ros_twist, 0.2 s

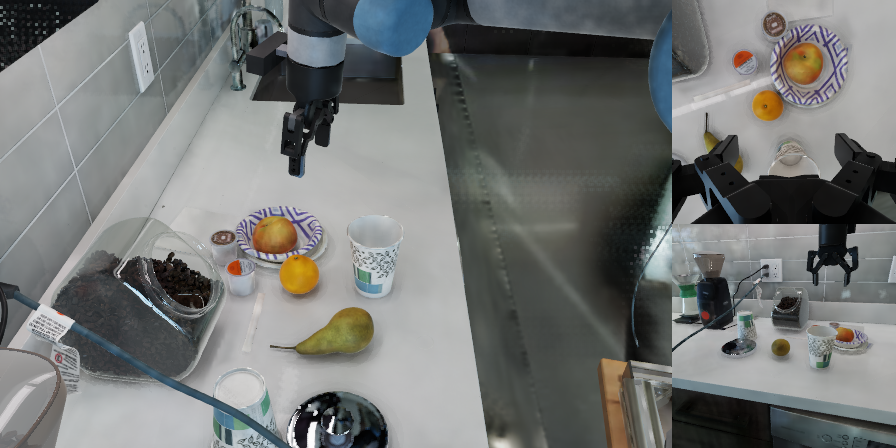R 591 -258 233, 9 -4 -100, -13 -99 3, 85. Camera 357 480 666, 21 -79 -58, -97 -26 0

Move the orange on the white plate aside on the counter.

twist: {linear: {x: 0.168, y: -0.107, z: -0.242}, angular: {x: 0.04, y: 0.21, z: 0.99}}
gripper: {position: 0.085}
